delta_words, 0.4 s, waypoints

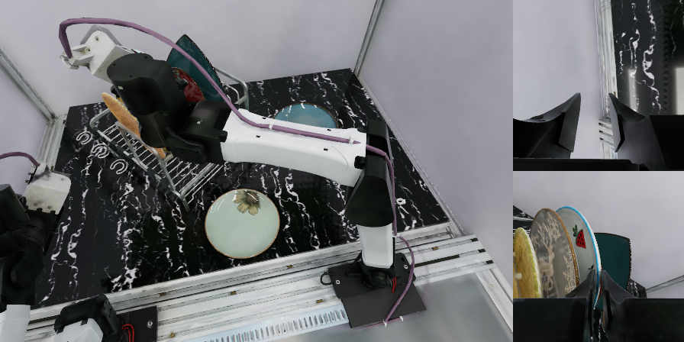R -185 334 456, -36 4 93, 74 -60 31, 5. L -463 516 216, -57 54 62, 73 67 8, 36. Camera 716, 0 82 57, 100 0 0

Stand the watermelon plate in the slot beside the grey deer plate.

R right 7 near 16 tipaway 2 tipleft 2 close 5 L right 0 tipaway 0 close 1
